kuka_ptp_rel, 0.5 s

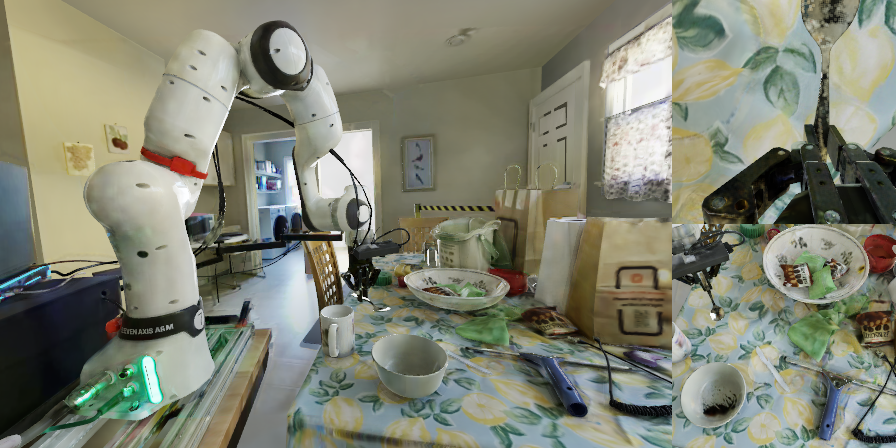R joints 14 25 23 -132 -25 155 -54, 401 331 65, 2 0 -100, -93 -37 -2, 15. Camera 292 -484 377, 5 99 -9, 100 -5 -5

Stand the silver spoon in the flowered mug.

PTP_REL {A1 0.25, A2 -0.21, A3 -0.20, A4 -0.13, A5 0.45, A6 -0.04, A7 -0.31}
GRIP(0.0)
